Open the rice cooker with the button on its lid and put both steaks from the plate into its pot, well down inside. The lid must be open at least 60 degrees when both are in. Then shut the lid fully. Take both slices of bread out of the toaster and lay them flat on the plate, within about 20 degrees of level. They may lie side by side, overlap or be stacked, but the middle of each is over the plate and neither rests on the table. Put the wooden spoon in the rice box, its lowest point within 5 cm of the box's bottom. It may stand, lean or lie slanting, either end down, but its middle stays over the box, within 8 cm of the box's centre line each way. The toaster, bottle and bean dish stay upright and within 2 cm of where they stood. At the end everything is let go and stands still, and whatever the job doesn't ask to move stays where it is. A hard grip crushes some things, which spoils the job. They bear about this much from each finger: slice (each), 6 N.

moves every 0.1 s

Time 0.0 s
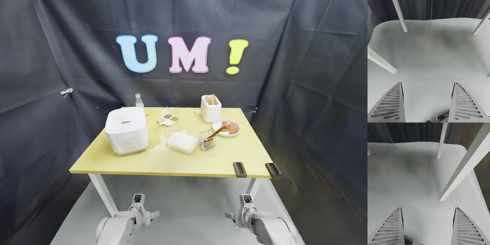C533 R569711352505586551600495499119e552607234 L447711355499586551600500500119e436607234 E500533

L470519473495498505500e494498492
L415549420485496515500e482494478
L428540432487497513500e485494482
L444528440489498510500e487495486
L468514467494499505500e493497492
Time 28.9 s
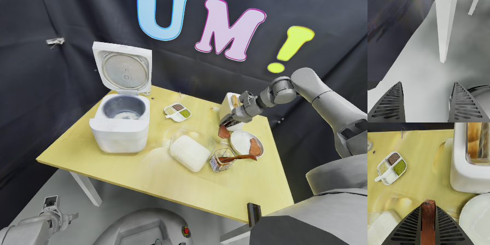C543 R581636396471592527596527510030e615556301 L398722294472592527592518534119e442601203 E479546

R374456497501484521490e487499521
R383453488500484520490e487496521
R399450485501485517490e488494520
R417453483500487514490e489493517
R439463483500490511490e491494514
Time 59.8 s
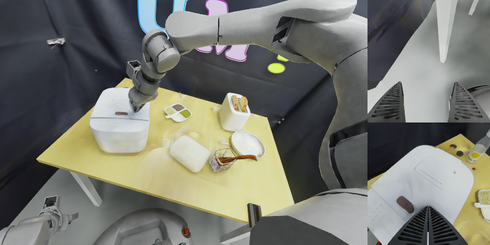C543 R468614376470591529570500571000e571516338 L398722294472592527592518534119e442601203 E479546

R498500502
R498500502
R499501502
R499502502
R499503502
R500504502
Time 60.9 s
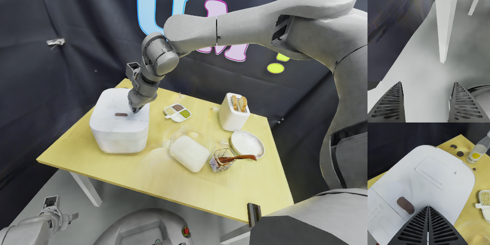C543 R467615377470591529570500571000e570514338 L398721294472592527592518534119e442601203 E479546

R501502502
R501502502
R501502502
R501502502
R501502501
R501502501
R501502502
R501502502
R501502502
R501502502
R501502502
R501488499e502497500
R502461493e506490498
R502452491e508487497
R503473497e505492498
R503493501
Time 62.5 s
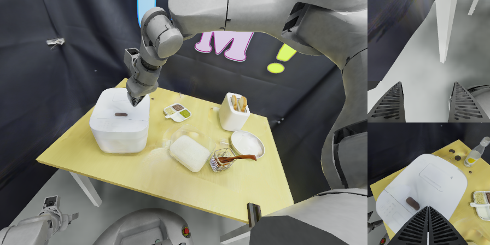C543 R467602374470591530570500571000e572511337 L398722294472592527592518534119e442601203 E479546

R501498501
hold
hold
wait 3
R502497509501501501500e503501500
R510490533502504504500e511505498
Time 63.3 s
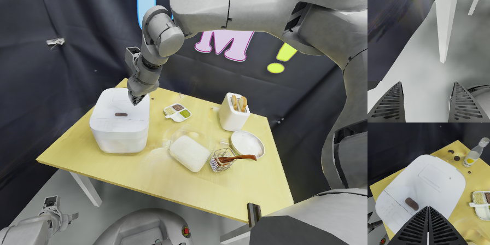C543 R468600377469590531571501570000e574511337 L398722294472592527592518534119e442601203 E479546

R526483567504509507500e523511496
R553480594506514508500e533517492
R589483608506518507500e541521487
R629490610505522505500e545523482
R591500563502515502500e528515487
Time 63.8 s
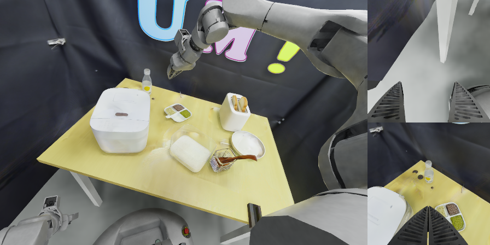C543 R499590421468582547585503552000e589518332 L398722294472592527592518534119e442601203 E479546

R612508550500516500500e529514484
R661511552500522499500e536517477
R625513534499518498500e527513482
R627520510497518498500e525512480
R659522498496521498500e529513474
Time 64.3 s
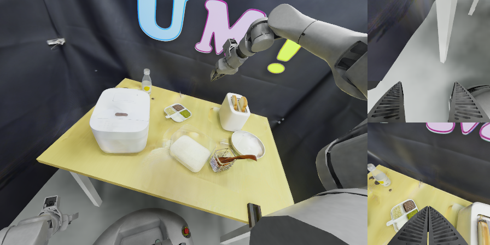C543 R567594441486583554598502522000e604524323 L398722294472592527592518534119e442601203 E479546

R619520493496516498500e520510481
R599519479495514498500e516508483
R599517474495514498500e516507482
R584517475496513498500e513506485
R535509487498506500500e506503493
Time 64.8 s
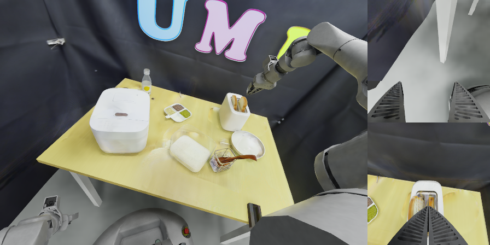C543 R614601433500586551600501498000e612528314 L398722294472592527592518534119e442601203 E479546

R509505496
R503503499
R502503499
R502503499
R502503499
R501502500
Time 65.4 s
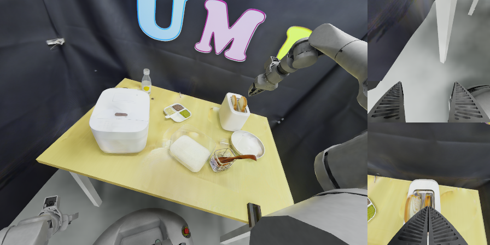C543 R615601433501587550600501497000e613528314 L398722294472592527592518534119e442601203 E479546

hold
R501501500500500500540
R501500499500500500540
R500500500500500500540
R500500500500500500527
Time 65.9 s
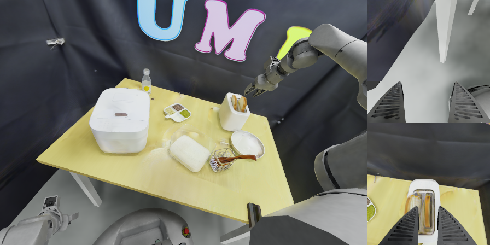C543 R615601432501587550600501498051e613528314 L398722294472592527592518534119e442601203 E479546

R500500500500500500517
R500500500500500500506
hold
hold
R501518505e498506503
R503551512e493517507
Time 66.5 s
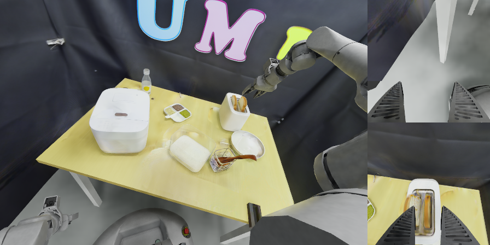C543 R616606434500586550600501497061e612529314 L398722294472592527592518534119e442601203 E479546

R503560512e491521507
R502536505e495513504
R500511502
R499501502
R499500502
R500500502
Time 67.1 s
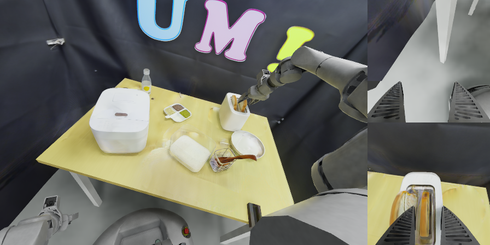C543 R616618436501587550600501497061e610534316 L398722294472592527592518534119e442601203 E479546

hold
R499500501500499500460
R500500501500499499460
R500500501500500500468
R500499500500500500492
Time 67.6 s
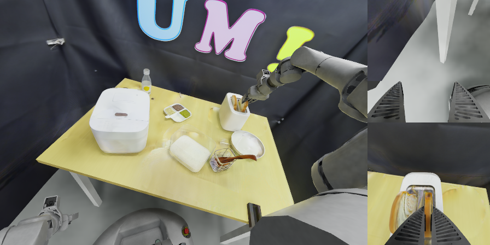C543 R616618436501587550600500498009e610534316 L398722294472592527592518534119e442601203 E479546

hold
hold
hold
hold
R500485502e499495502
R499451503e496483507
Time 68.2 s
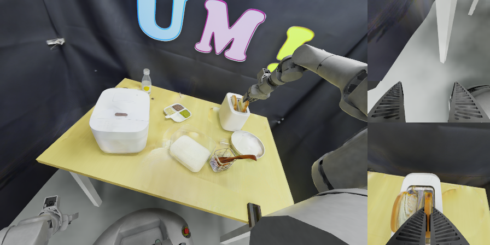C543 R617614436501587549600500498006e610533316 L398722294472592527592518534119e442601203 E479546

R499424503e494473510
R499433501e495475507
R499466501e498487503
R499489501
hold
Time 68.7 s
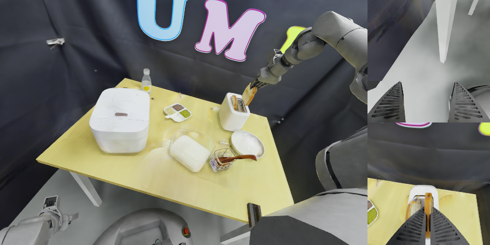C543 R616594436501586550600500498006e608525319 L398722294472592527592518534119e442601203 E479546

hold
hold
R499500500e500501500
R496498504501500500500e499502501
R492495509503500501500e498504502
R489496511503500502500e497506504
